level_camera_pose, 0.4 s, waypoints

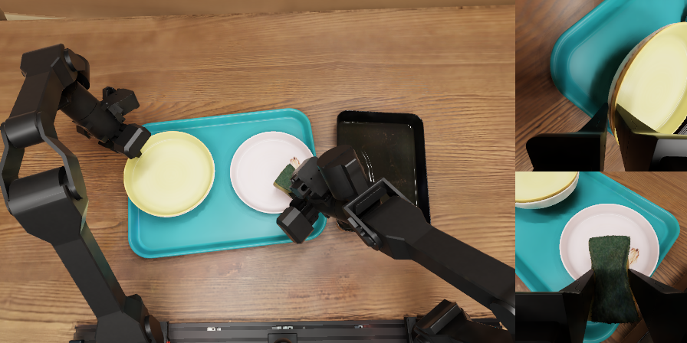R 70 711 211, -46 78 43, 68 -1 74, 37. L -271 734 299, 38 90 -23, 77 -44 -46, 4. Camera 786, -2 94 33, 100 2 0
R518678303454578543568499574037 L432684325538590477577456454004

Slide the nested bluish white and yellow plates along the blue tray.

R518678303454578543568499574031 L432686325538590477577456454000
